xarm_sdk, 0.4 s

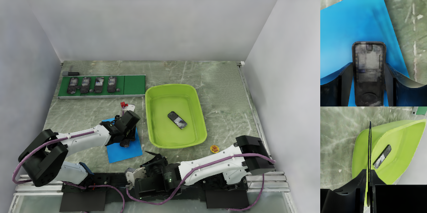R 75 -5 131, 68 32 -66, 64 18 75, 5. L 239 143 39, 63 -3 -77, -11 -99 -5, 46. Camera -184 8 942, 53 -3 -85, -2 -100 2
right.set_servo_cartesian([75.5, -5.0, 131.0, 131.4, -4.8, 111.3])
right.set_gripper_position(48)
left.set_servo_cartesian([239.1, 142.5, 38.6, -176.6, -39.2, -8.3])
left.set_gripper_position(448)

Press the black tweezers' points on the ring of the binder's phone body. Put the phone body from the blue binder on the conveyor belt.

right.set_servo_cartesian([171.0, -90.6, 159.2, 131.6, -21.4, 93.2])
right.set_gripper_position(0)
left.set_servo_cartesian([239.0, 142.3, 38.7, -176.7, -39.2, -8.2])
left.set_gripper_position(289)
